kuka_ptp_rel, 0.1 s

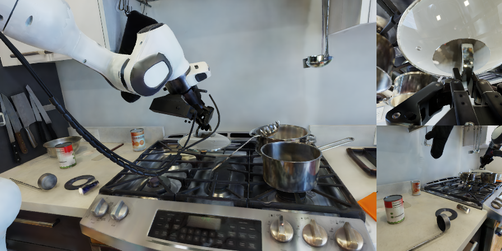R joints 26 -16 -42 -133 -4 154 -8, 583 -164 230, 53 -3 -85, 12 99 4, 13. Camera -10 -569 426, 76 60 -25, 60 -79 -9

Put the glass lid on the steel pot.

PTP_REL {A1 1.51, A2 1.99, A3 -2.63, A4 1.92, A5 4.09, A6 -0.53, A7 -3.98}
GRIP(0.0)
